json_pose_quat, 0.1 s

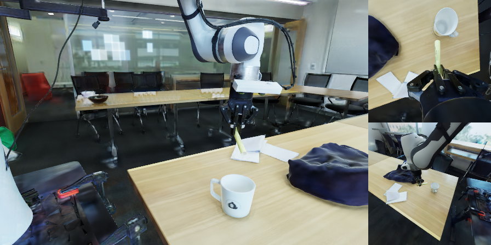R 647 25 186, -5 3 -100, -86 51 6, 16. Camera 85 -397 416, 60 75 -28, 78 -62 0
{"arm": {"position": [0.647, 0.025, 0.186], "rotation": [0.015, 0.495, -0.868, -0.024], "gripper": 0.016}}

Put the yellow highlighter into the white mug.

{"arm": {"position": [0.598, 0.009, 0.239], "rotation": [-0.062, 0.539, -0.837, -0.072], "gripper": 0.000}}
